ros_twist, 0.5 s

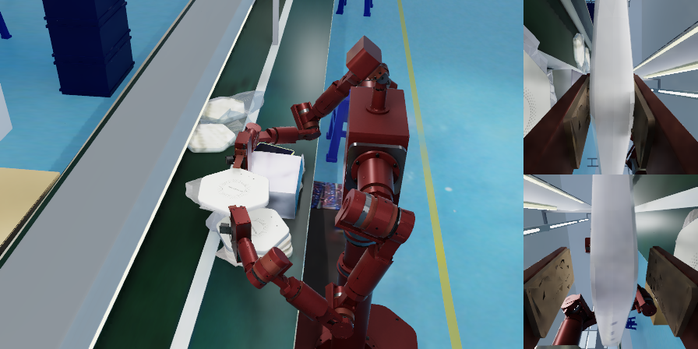R 420 1 228, 3 100 -1, 0 -1 -100, 45. L 395 209 228, 38 -92 0, 0 0 100, 20. Camera 122 1552 1300, 11 -82 -56, -99 -14 0

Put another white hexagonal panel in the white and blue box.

right_twist: {linear: {x: 0.001, y: 0.004, z: 0.000}, angular: {x: 0.02, y: 0.00, z: -0.01}}
right_gripper: {position: 0.000}
left_twist: {linear: {x: -0.001, y: -0.004, z: 0.001}, angular: {x: 0.00, y: 0.00, z: 0.00}}
left_gripper: {position: 0.000}
